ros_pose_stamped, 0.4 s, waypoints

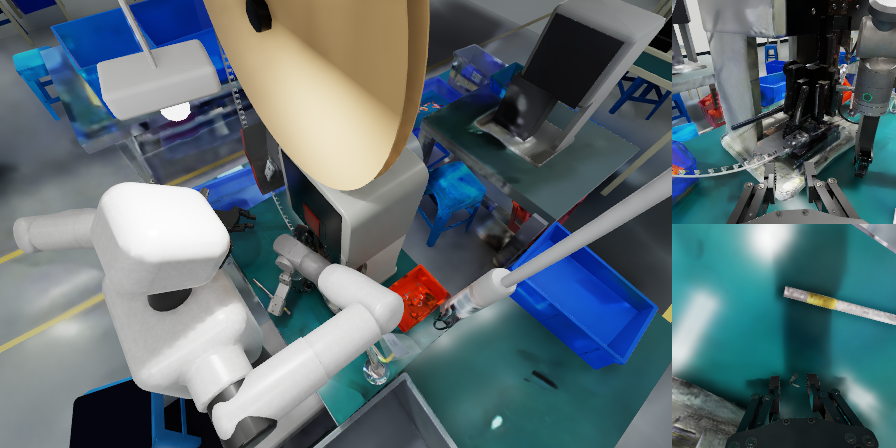R 251 58 12, 0 0 -100, -50 87 0, 26. L 228 283 179, 74 -67 -8, -68 -74 1, 26. Camera 109 -334 1049, 32 43 -84, 80 -60 0
right_pose: {position: {x: 0.2512, y: 0.0577, z: 0.0122}, orientation: {x: -0.258, y: 0.966, z: 0.000, w: 0.002}}
right_gripper: {position: 0.0262}
left_pose: {position: {x: 0.2280, y: 0.2832, z: 0.1789}, orientation: {x: 0.684, y: -0.263, z: 0.633, w: 0.249}}
left_gripper: {position: 0.0261}

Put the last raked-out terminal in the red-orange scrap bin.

right_pose: {position: {x: 0.2514, y: 0.0577, z: 0.0082}, orientation: {x: -0.258, y: 0.966, z: 0.000, w: 0.002}}
right_gripper: {position: 0.0159}
left_gripper: {position: 0.0258}
